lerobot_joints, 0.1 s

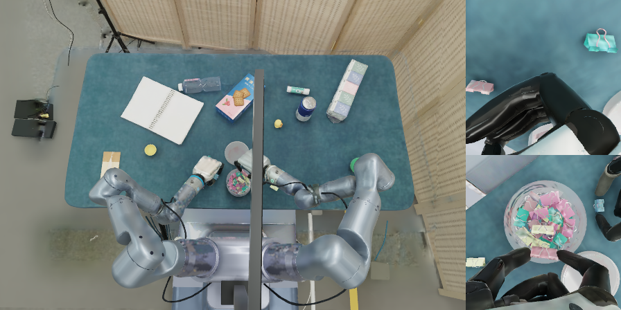R joints 55 -86 6 -107 -45 46 -43, 300 -18 78, -25 17 -95, 55 83 0, 29, tips -2 104 108, -21 130 132, -26 79 87, -42 75 79, -59 69 77. L joints -47 -98 3 -101 40 64 43, 299 94 10, -16 -27 -95, 85 -53 1, 29, tips 2 91 119, 21 119 145, 30 69 105, 44 68 91, 58 62 77. Camera 23 19 1207, 29 1 -96, 3 -100 0
{"right_j1.pos": 54.8, "right_j2.pos": -86.3, "right_j3.pos": 5.9, "right_j4.pos": -106.8, "right_j5.pos": -45.4, "right_j6.pos": 45.7, "right_j7.pos": -43.3, "right_grip.pos": 29, "right_thumb_x.pos": -1.6, "right_thumb_y.pos": 103.5, "right_thumb_z.pos": 107.5, "right_index_x.pos": -20.9, "right_index_y.pos": 129.6, "right_index_z.pos": 131.9, "right_middle_x.pos": -25.9, "right_middle_y.pos": 78.5, "right_middle_z.pos": 86.7, "right_ring_x.pos": -41.6, "right_ring_y.pos": 74.6, "right_ring_z.pos": 78.7, "right_little_x.pos": -58.7, "right_little_y.pos": 68.6, "right_little_z.pos": 77.4, "left_j1.pos": -46.9, "left_j2.pos": -98.2, "left_j3.pos": 2.8, "left_j4.pos": -101.0, "left_j5.pos": 39.6, "left_j6.pos": 64.0, "left_j7.pos": 43.1, "left_grip.pos": 28, "left_thumb_x.pos": 2.4, "left_thumb_y.pos": 90.7, "left_thumb_z.pos": 118.5, "left_index_x.pos": 21.2, "left_index_y.pos": 119.5, "left_index_z.pos": 144.7, "left_middle_x.pos": 29.7, "left_middle_y.pos": 68.9, "left_middle_z.pos": 105.4, "left_ring_x.pos": 44.0, "left_ring_y.pos": 67.9, "left_ring_z.pos": 90.9, "left_little_x.pos": 58.1, "left_little_y.pos": 62.2, "left_little_z.pos": 76.7}

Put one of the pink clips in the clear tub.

{"right_j1.pos": 54.7, "right_j2.pos": -86.3, "right_j3.pos": 5.8, "right_j4.pos": -106.9, "right_j5.pos": -45.5, "right_j6.pos": 45.8, "right_j7.pos": -43.2, "right_grip.pos": 41, "right_thumb_x.pos": -2.3, "right_thumb_y.pos": 102.3, "right_thumb_z.pos": 109.7, "right_index_x.pos": -21.1, "right_index_y.pos": 130.9, "right_index_z.pos": 132.1, "right_middle_x.pos": -25.9, "right_middle_y.pos": 78.5, "right_middle_z.pos": 86.7, "right_ring_x.pos": -41.6, "right_ring_y.pos": 74.6, "right_ring_z.pos": 78.7, "right_little_x.pos": -58.7, "right_little_y.pos": 68.6, "right_little_z.pos": 77.4, "left_j1.pos": -46.8, "left_j2.pos": -98.6, "left_j3.pos": 2.9, "left_j4.pos": -100.1, "left_j5.pos": 39.8, "left_j6.pos": 63.6, "left_j7.pos": 42.9, "left_grip.pos": 34, "left_thumb_x.pos": 2.4, "left_thumb_y.pos": 90.8, "left_thumb_z.pos": 118.3, "left_index_x.pos": 21.2, "left_index_y.pos": 119.2, "left_index_z.pos": 144.7, "left_middle_x.pos": 29.7, "left_middle_y.pos": 68.9, "left_middle_z.pos": 105.4, "left_ring_x.pos": 44.0, "left_ring_y.pos": 67.9, "left_ring_z.pos": 90.9, "left_little_x.pos": 58.1, "left_little_y.pos": 62.2, "left_little_z.pos": 76.7}
